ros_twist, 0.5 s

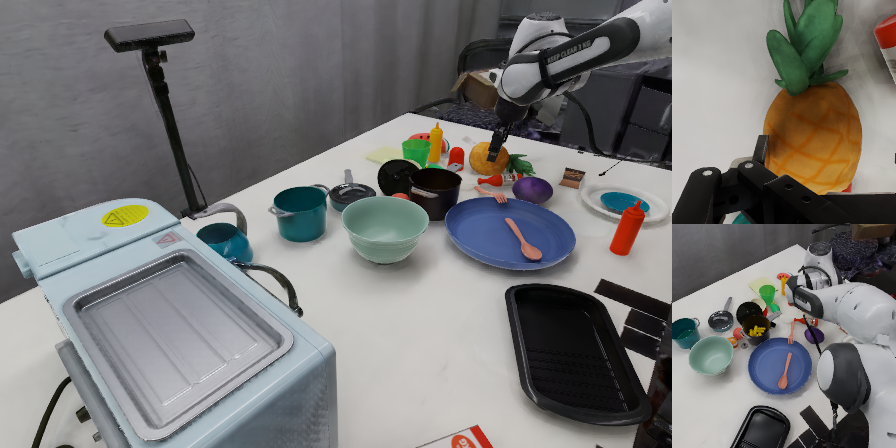R 689 -474 64, 18 -16 -97, -19 96 -19, 89. Camera 312 576 512, 57 -62 -54, -75 -66 -3

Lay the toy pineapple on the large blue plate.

twist: {linear: {x: 0.010, y: -0.007, z: -0.032}, angular: {x: -0.01, y: -0.01, z: -0.01}}
gripper: {position: 0.089}
